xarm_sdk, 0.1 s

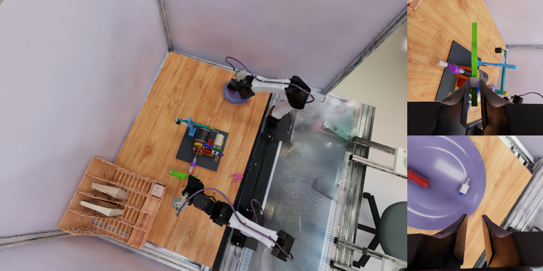R 194 -406 69, 0 -56 -83, -79 -51 34, 26. L 322 192 221, 82 -33 -47, 26 -51 82, 13. Camera 214 303 1349, 10 -28 -95, -94 -34 0
right.set_servo_cartesian([194.1, -405.6, 68.5, 157.4, -26.4, -46.6])
right.set_gripper_position(265)
left.set_servo_cartesian([321.8, 191.6, 221.5, 119.7, -19.1, 57.3])
left.set_gripper_position(130)

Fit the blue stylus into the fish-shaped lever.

right.set_servo_cartesian([202.6, -412.2, 67.9, 164.4, -37.6, -62.9])
right.set_gripper_position(270)
left.set_servo_cartesian([321.9, 191.8, 221.4, 119.7, -19.1, 57.3])
left.set_gripper_position(0)
